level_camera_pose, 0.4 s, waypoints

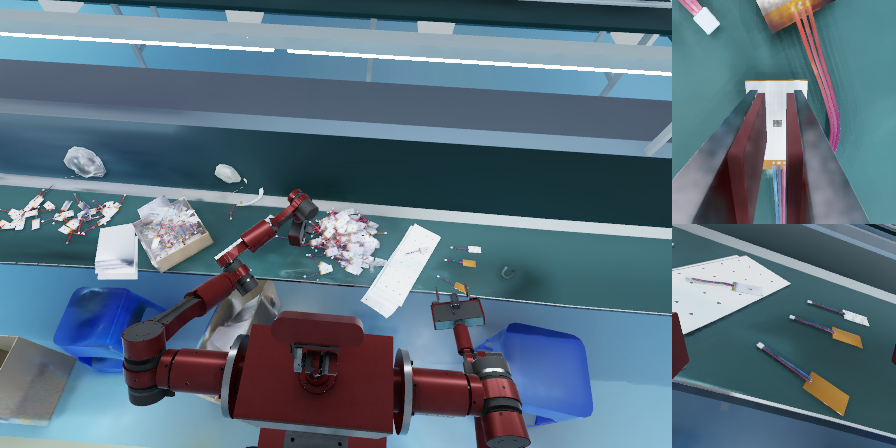R 421 1214 494, 8 35 93, 96 -29 3, 92. L -131 1310 761, 0 100 1, -18 1 -98, 8. Camera 1335, 1 84 53, 100 -1 0
R605803373508535593596471503092 L467828440500600501482501402008

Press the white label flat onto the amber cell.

L466829440500600501482501402008
